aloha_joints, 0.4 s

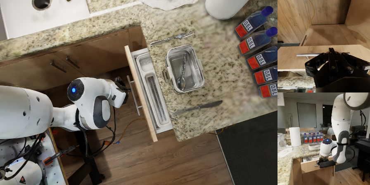R joints 48 37 -34 -129 -48 188 83, 567 184 -84, 44 -5 -90, 14 99 1, 0. Camera 561 56 772, 6 11 -99, 92 -39 1
[0.846, 0.637, -0.596, -2.260, -0.843, 3.281, 1.444, 0.00]

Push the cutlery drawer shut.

[0.969, 1.013, -0.820, -1.977, -0.671, 3.472, 1.489, 0.00]
